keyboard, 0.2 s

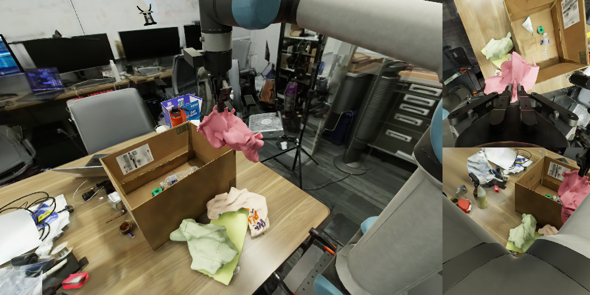R -19 247 553, -2 100 4, -38 -5 92, 10. Camera 765, -3 59 81, 100 5 0

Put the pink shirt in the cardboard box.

> a75 f13 w35 i2 q14 x10
